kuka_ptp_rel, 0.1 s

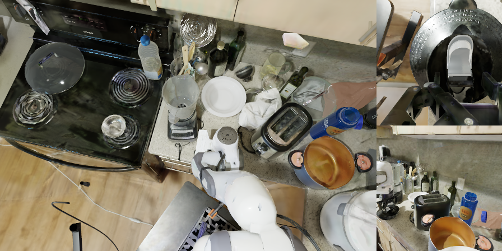R joints -16 5 47 -150 -9 153 103, 364 236 55, 0 0 -100, 91 42 0, 64. Camera 107 213 1213, 24 18 -95, 58 -81 0

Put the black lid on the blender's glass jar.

PTP_REL {A1 0.01, A2 -0.05, A3 -0.02, A4 -0.19, A5 -0.05, A6 0.34, A7 0.33}
GRIP(57.0)
